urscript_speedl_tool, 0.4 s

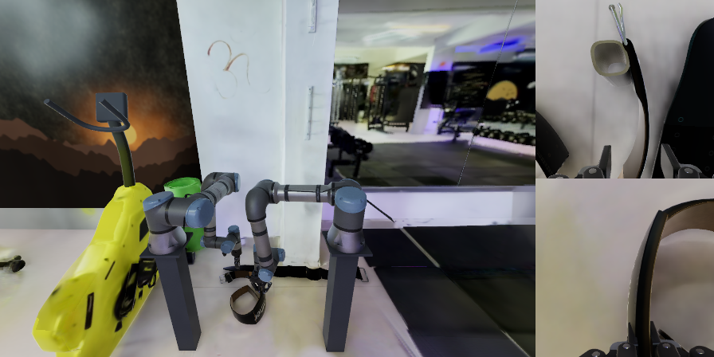R -60 1101 934, 4 96 -29, -96 11 26, 13. L -236 1085 1159, 3 100 -2, -6 2 100, 46. Camera 1212, -1 34 94, 100 2 0

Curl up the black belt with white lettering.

speedl(in_tool([0.000, 0.000, 0.000, 0.00, 0.00, 0.00]), a=5) # right
rq_move(254) # right
speedl(in_tool([0.005, 0.008, 0.000, 0.00, 0.01, -0.04]), a=5) # left
rq_move(122) # left
